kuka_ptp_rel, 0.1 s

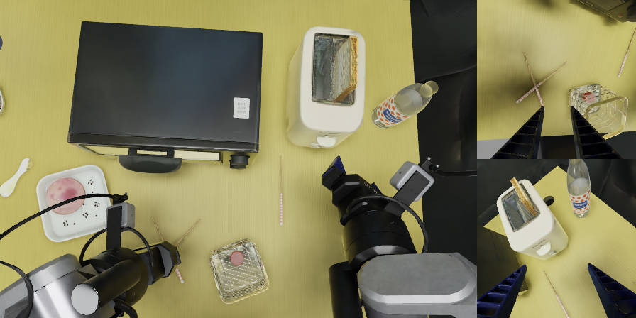R joints -90 -74 100 -145 -30 83 56, 376 -231 224, 68 -17 -72, -51 -81 -29, 85. L joints -14 40 -27 -143 42 100 15, 233 112 136, 19 -26 -95, 23 -92 30, 39. Camera 300 3 872, 15 -4 -99, 0 -100 4

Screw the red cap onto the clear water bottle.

R: PTP_REL {A1 0.60, A2 -0.76, A3 0.92, A4 0.07, A5 2.50, A6 -0.48, A7 -0.68}
R: GRIP(86.1)
L: PTP_REL {A1 -2.47, A2 0.84, A3 -2.06, A4 0.43, A5 0.64, A6 0.00, A7 -3.18}
L: GRIP(38.0)
